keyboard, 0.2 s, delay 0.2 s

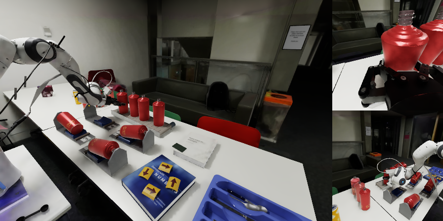R -357 446 1125, 77 33 55, 58 2 -82, 87. Camera 570, 1 41 91, 100 -2 0

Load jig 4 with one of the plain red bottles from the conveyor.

-
